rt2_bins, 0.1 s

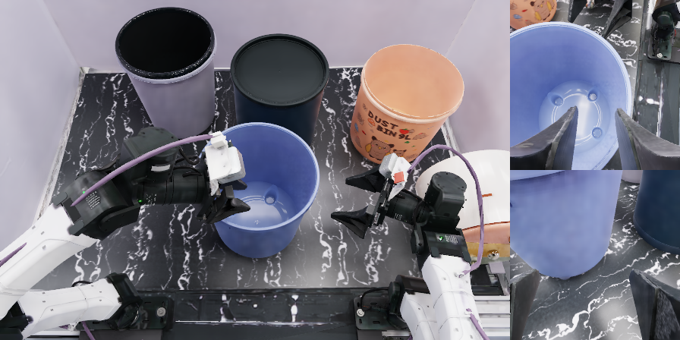R 203 -173 198, 43 90 -10, 90 -44 -4, 86. L 133 38 338, 20 -90 -38, -98 -19 -6, 37. Camera -182 14 958, 51 0 -86, 1 -100 0

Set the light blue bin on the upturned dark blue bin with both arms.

0 128 129 126 128 128 131 6 131 139 127 127 129 128 149
